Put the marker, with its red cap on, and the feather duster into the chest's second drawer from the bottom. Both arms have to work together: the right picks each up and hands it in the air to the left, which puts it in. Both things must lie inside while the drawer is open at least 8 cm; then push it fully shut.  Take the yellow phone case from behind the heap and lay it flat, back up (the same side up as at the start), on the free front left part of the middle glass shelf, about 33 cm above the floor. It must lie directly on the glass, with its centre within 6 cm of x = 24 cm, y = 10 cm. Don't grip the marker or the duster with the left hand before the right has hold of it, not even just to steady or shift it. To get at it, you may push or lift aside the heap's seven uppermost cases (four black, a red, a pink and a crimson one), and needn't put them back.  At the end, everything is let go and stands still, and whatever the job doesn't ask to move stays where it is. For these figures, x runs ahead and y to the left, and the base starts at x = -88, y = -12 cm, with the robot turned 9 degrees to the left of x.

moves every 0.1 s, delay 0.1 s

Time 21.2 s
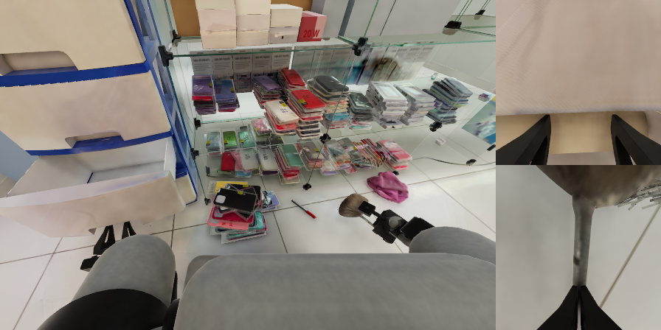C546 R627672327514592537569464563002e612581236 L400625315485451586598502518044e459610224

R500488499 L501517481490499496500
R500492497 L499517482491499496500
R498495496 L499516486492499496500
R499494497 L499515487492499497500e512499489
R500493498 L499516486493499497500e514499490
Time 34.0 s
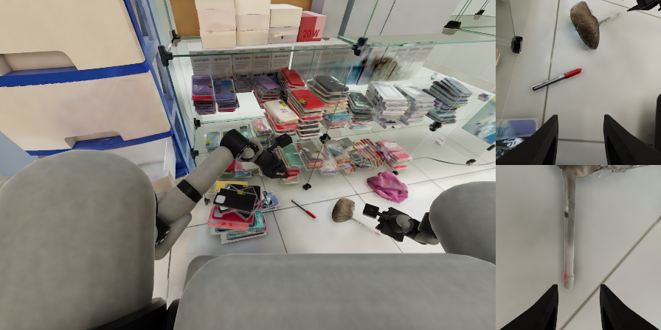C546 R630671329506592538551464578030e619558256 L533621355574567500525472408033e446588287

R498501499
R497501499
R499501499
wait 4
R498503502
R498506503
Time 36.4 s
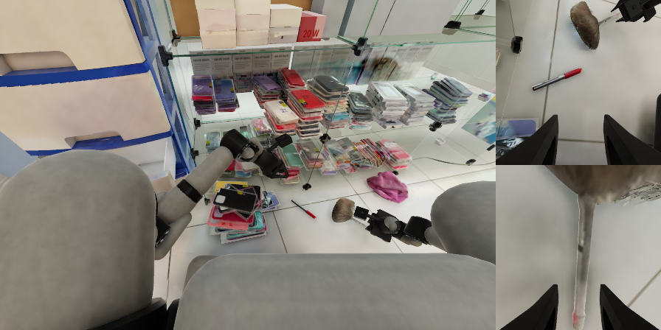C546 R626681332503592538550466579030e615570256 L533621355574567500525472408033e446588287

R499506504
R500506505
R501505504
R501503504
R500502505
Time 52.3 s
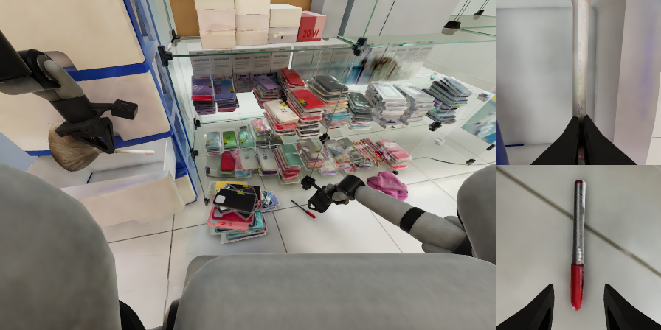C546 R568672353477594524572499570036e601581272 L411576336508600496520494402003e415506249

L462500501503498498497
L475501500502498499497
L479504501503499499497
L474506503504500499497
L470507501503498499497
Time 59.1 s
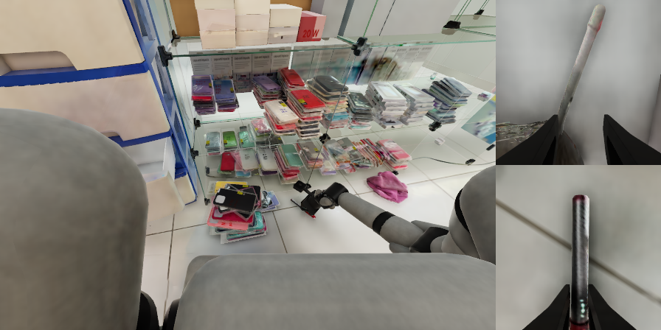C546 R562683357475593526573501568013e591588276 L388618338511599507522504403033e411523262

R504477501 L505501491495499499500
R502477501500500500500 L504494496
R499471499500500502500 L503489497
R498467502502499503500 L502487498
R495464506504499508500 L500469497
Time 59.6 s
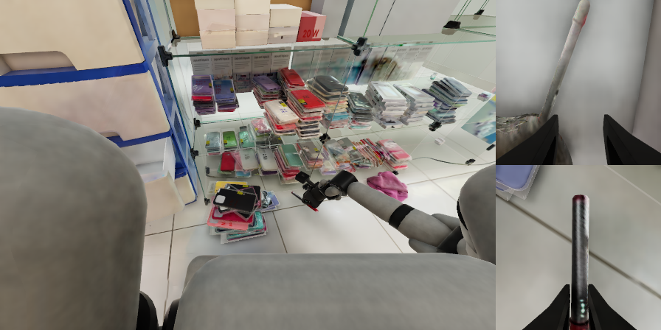C546 R561670357473593525572502569013e598583274 L388616335511599503523500403033e411521260

R491460507505499512500 L501451498
R486460507506498516500 L502441500501500498500
R482466502505497518500 L505443501501499497500
R483468501505497517500 L521455502501500492500
R482466503505497517500 L533463503501500488500
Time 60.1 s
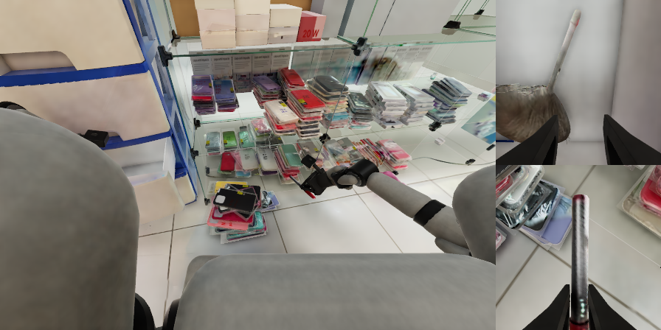C546 R554647362449579534568513572013e606578270 L389593334515599503524499403033e412512253

R485470503504497515500 L539476502501500487500
R487476501504498513500 L539484503501500487500
R488478500504498512500 L537488502501500487500
R491487498502499508500 L525495498499500492500
R492486499502499507500 L525494498499500492500
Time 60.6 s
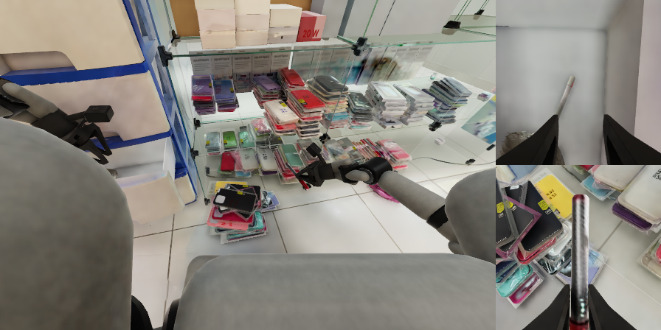C546 R547633363430561538561522576013e608577266 L407582336535594506525497403033e413509249

R489480499503499510500 L533491499500500488500
R487476499504498512500 L539490500500500486500
R491486498502499507500 L526494500500500491500
R491486497501499507500 L526494500500500492500
R489479497503499510500 L533492501500500489500
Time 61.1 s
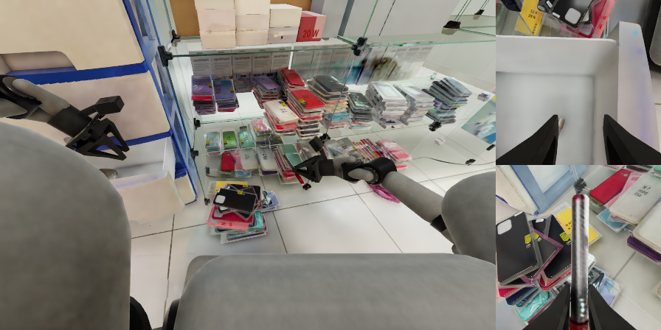C546 R541623363421548539555527579013e609578264 L420579337550586507526493404033e413508248

R487475497504499512500e497511491 L540490502501501487500
R490486496502499508500e497510493 L526493502501500491500
R489486494502499508500 L526494503500500491500
R486478493503499511500 L533493504500499489500
R484474493504498512500 L541492504500500487500
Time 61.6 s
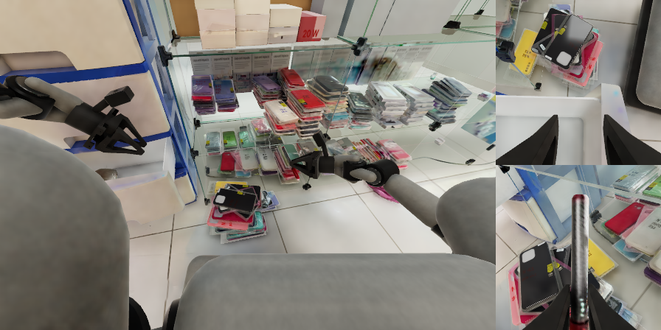C546 R536613362414532540550531581013e608580261 L434575338564576508525489404033e414508247

R490484495502499508500 L529495503500501491500
R489483494502499508500 L527495503500500492500
R487477493504500511500 L534494504500499489500
R484473491505500512500 L541493504500500487500
R490484493502500508500 L528495503500501491500
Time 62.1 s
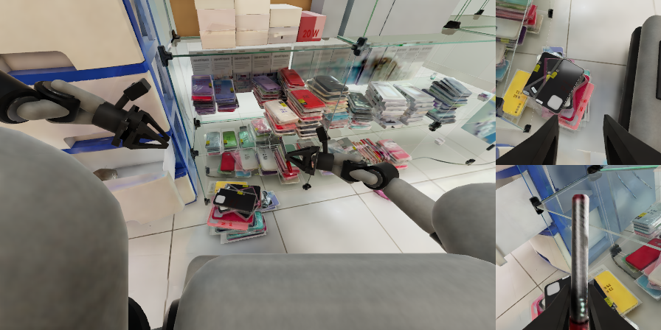C546 R529601359409514540542534584013e608583258 L451571340577563510524485404033e413509249

R491483493502500508500 L527496503499501491500
R488477492504500510500 L533495505499500489500
R483472489504500512500 L541495505499500487500
R490483493502500508500 L529499502499501491500
R491483493502500508500 L527499502499501491500
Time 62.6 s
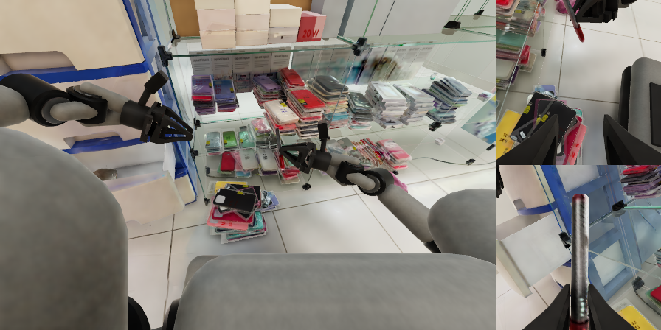C546 R523590354408496539535536586013e605587254 L465567342587549510522480404033e413511253

R488477492503500511500 L533495505499500489500
R484472489504500513500 L542495505498501486500
R490482493503501509500 L530498502499501490500e496513511
R489483491502500509500 L528499503499500491500e496514511
R487478490502500510500e494506498 L530497506498499489500
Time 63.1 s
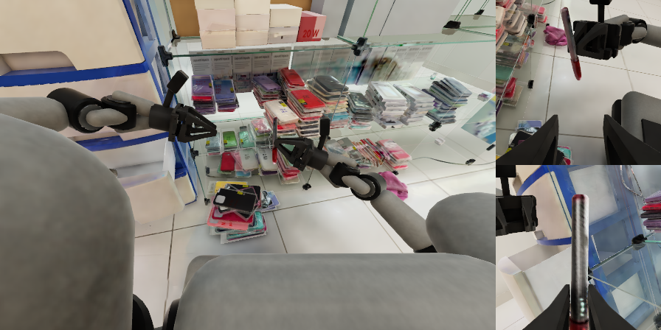C546 R517579351410479538530535589013e602592252 L480565344594534509518475405033e412515258

R484474488503499512500e493507499 L536496505498500488500
R490482493503500508500 L530497502499501491500
R496492498501501503500 L524496503499501492500
R499498500 L521496504499500492500
L521496503500500492500
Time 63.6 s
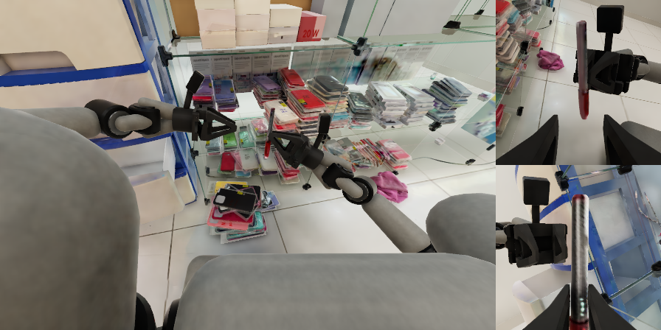C546 R513570347413467537525536590013e599594252 L493564347598520509515470406033e412520264

Re505495503 L516497502500500494500
Re506494504 L514497501499500495500
L513497501499500495500
L512497501500500496500
L510498501500500496500
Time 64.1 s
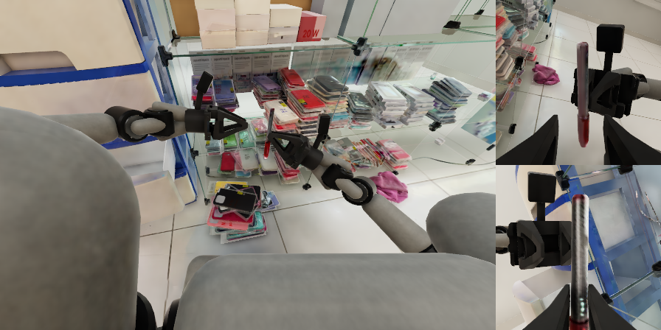C546 R512570347413466537525536590013e600593252 L498563348599513509513468406033e413523267

L510497501500501496500
Re507492505 L510498501500501496500
Re508491505 L508498500
L504498501
L502498501
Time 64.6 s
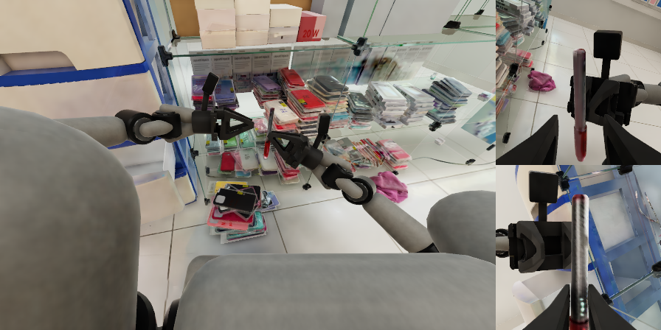C546 R512570347414466537525536590013e602591253 L502563348599509508511467406033e413525270

L502498500
L502498500
L501498501
hold
hold
hold
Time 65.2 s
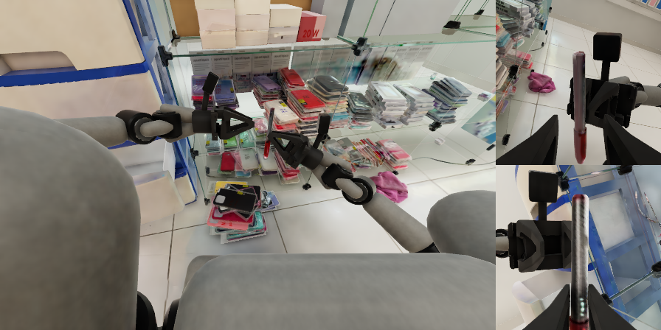C546 R512570347414466537525536590013e602590253 L503562348599508509511467406033e413526270

hold
R500501500500500500488 L514499503
R500501500500500500488 L528498505
R499500500500499500488 L536497505
R500500500 L536498504500501499500
L522498503
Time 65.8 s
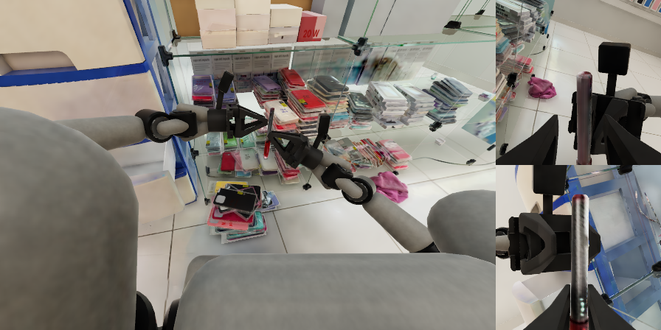C546 R512570347414466537525536590012e603590253 L513562351599507510512467406033e415529275

Re504496502 L508499500
Re504496502 L499501500500500501467
L498501501500500501467
L498502501500500501482
L498501500500500501490
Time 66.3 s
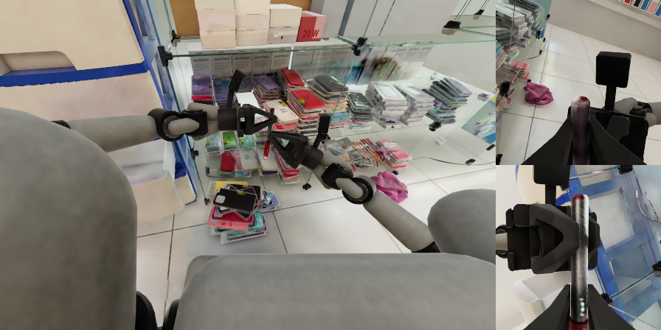C546 R512570347413467537525536590012e603589254 L517561351599505509510467406010e416531278

L498501500500500501490
L498501500500500501490
R500500500500501500519
R500501500500501500519
R500501500500500500516
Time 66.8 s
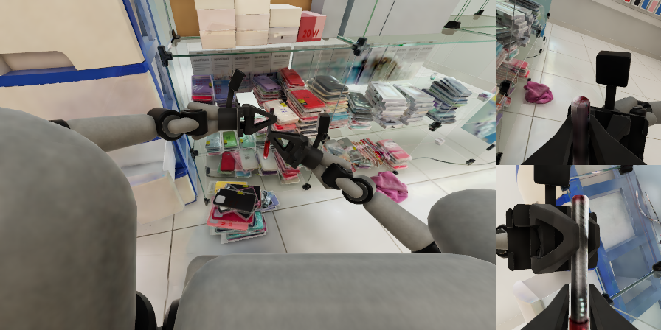C546 R512570347413466537525536590021e603589254 L517561351599506509511467406010e416531278

hold
L502500499
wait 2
R511508496501501499500 L487499495500501503490
R524516492 L473499491500501506490
R530521490501502498500 L462499489500501507490
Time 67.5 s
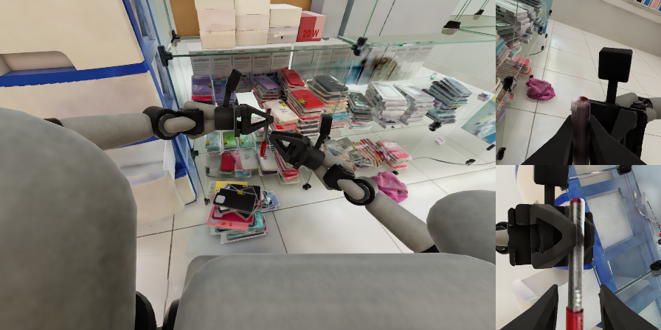C546 R514571347413467537525535590030e604588253 L515561351599508509511467406010e416530277

R517515492 L476501492500501504490
R512519497503502497500 L478503493499501507490
R515525501506504495500e502498495 L473503490498503510490
R520535505506506493500e502499494 L464502491499502512490
R513525501503503495500 L475502494499501508490
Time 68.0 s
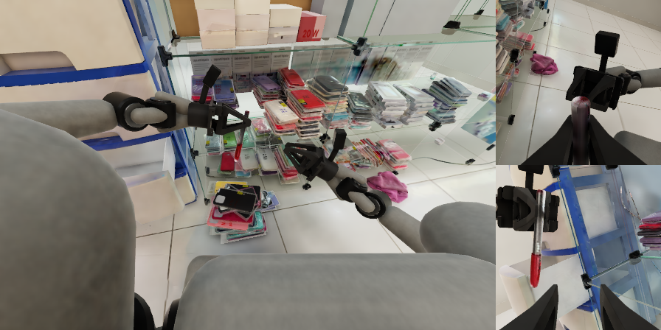C546 R526582345414470540533527591030e608586246 L499561346597523506513469406010e413520267

R511524500503503496500 L475502495499500508490
R515528501506505494500 L471502492499502511490
R519536504506506493500 L463501493499502513490
R513523502504504496500 L474500496500501508490
R513520502503504496500 L476502495499501508490
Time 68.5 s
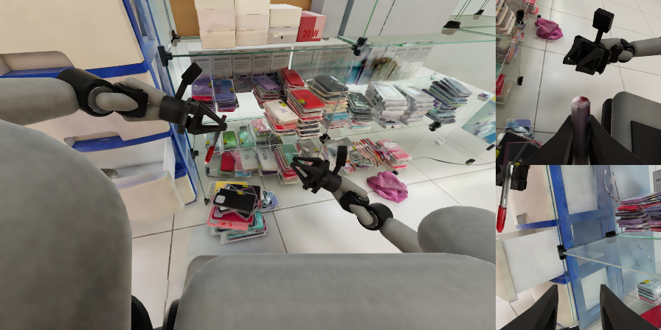C546 R533596346414476545542517589030e607587244 L485562343591540504517470406010e413514260

R516525502504505494500 L470504492498502510490
R521534503503507492500 L463502493499501512490
R513522501502504495500 L474500496500500508490
R514520501502504496540 L476502495499501508490
R518525501502506494540 L470505493499502510490
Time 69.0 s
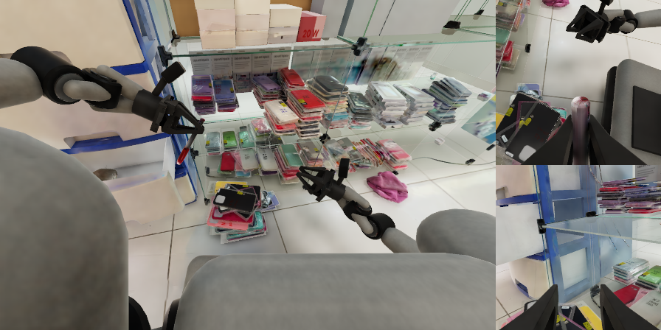C546 R540608348416481551550508586037e605590242 L471564341583555501519472406010e413510255

R522534501500507493540 L463505494499501512490
R514522500500505496527 L475503496499501508490
R516520501499506495515 L477504496499501507490
R519523501498507494505 L470506494498502510490
R524531500497508493500 L462507494498501512490
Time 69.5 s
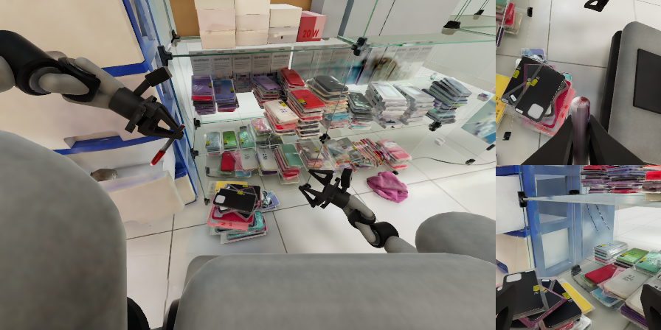C546 R548619348419490558558502581089e603591240 L457566338573569497521475405010e413509252

R515523498498505495500 L476503496499501508490
R516520499496506495500 L477506495499501507490
R521523500495507494500 L471508495499502510490
R524531498494508493500 L463510495499502512490
R516523497495506495500 L477506496499502507490
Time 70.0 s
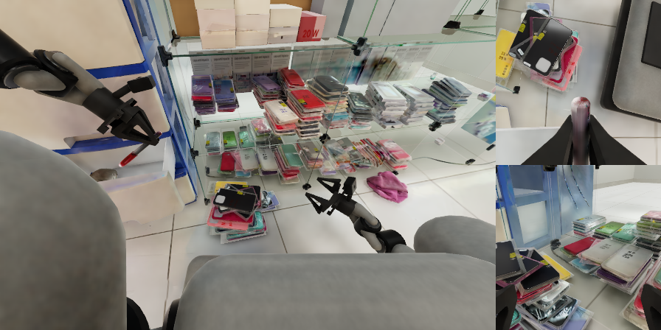C546 R558631348426501567567501574089e603591237 L441570337558581495523478405010e414508250

R516522497494506496500 L478507496498501507490
R521525498494507494500 L471511496498502510490
R525530498493508493500 L464513496499502512490
R517523497494506495500 L478510496498502507490
R516521497495506495500 L478510496498502507490
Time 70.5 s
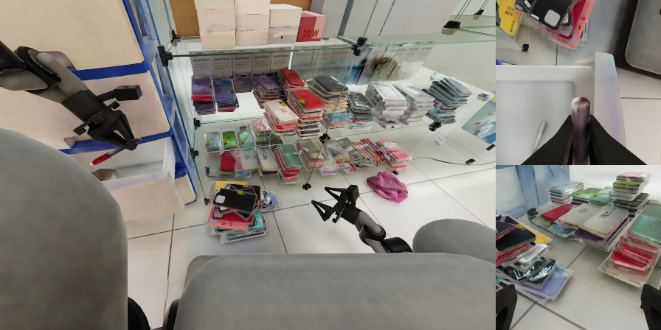C546 R567643347435515575576503565089e604591236 L427573336543590493524482405010e413508250

R521525498494507494500e496504495 L470512496498503510490
R526531498492509493500 L465515495498502511490
R517522497495506496500 L478511496498501507490
R505509498498502498500 L480513496498502506490
R501503499 L473517496499502509490
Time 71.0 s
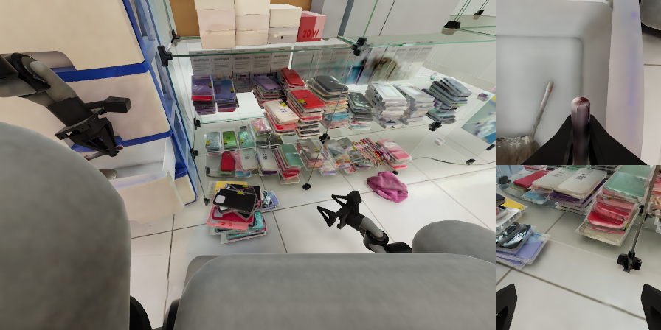C546 R576653346444527579582501557089e603591235 L413578335527596491524484404010e413509251

R501502499 L470521495498502510490
R501502499 L477527496498502507490
R501502499 L482534498499501506490
L488533497499501504490
L495536496e494513505
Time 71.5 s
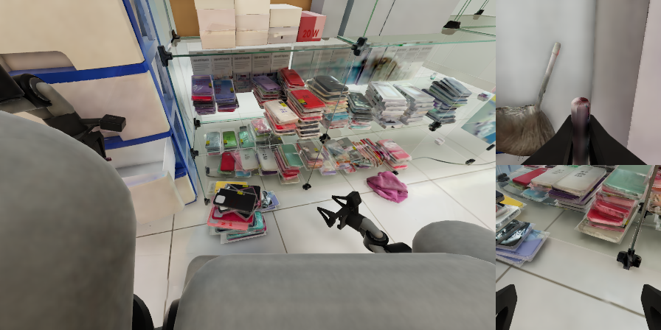C546 R576654346445528579582501557089e603592235 L401588334513599489524486404010e412511253

L497538497e493515506
L499545493498500501490
L499533491
L501528496
L501533499
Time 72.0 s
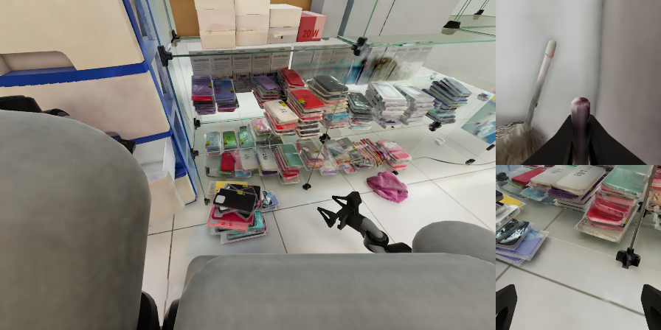C546 R576654346445528579582501557089e603592235 L400603333511599488523485404010e410517257

L501541498
L503532495
L502529495
L500529497
L500529497
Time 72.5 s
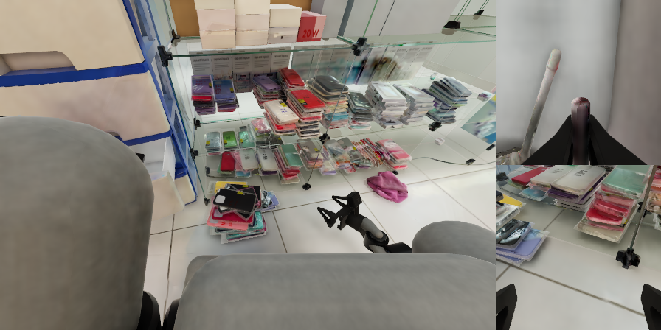C546 R576654346445528579582501557089e603592235 L400616333511599489524486404010e409523260

L503527496
L502521497
L501517497
L501515497
L502513497
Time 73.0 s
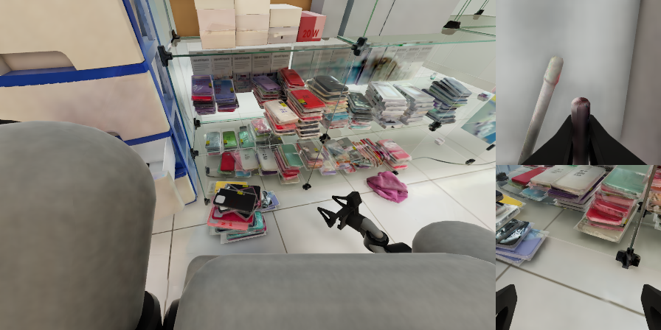C546 R576654346445528579582501557089e603592235 L400625333511599488524486404010e409528263

L501512497
L501512498
L501513498
L501512498
L501508497
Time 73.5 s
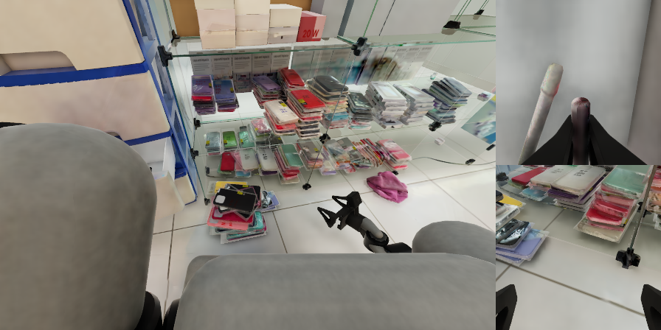C546 R576654346445528579582501557089e603592235 L400630333511599488524486404010e409530264

L501505497
L501504498
L500503499
L501503498
L501503498
L500502499
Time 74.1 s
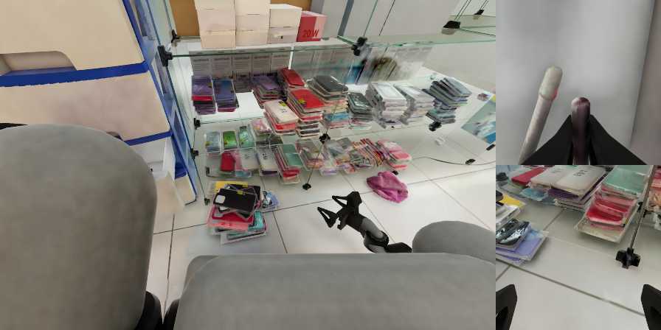C546 R576654346445528579582501557089e603592235 L400631333511599488523486404010e409530264

L500502499
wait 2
L500501500500500500518
L500501500500500500518
L500501499500500500515
hold
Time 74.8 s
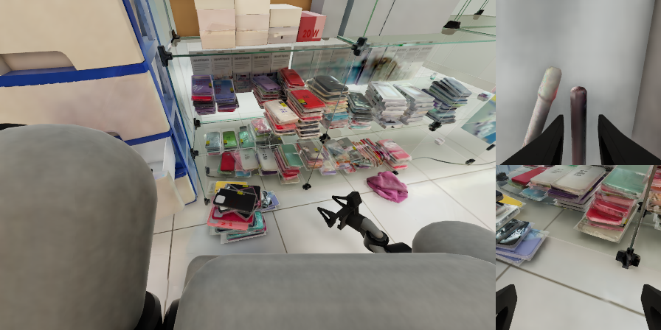C546 R576654346445528579582501557089e603592235 L400631333511599488523486404025e409531264

hold
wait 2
L500478501
L499455502
L497439504
L494436505
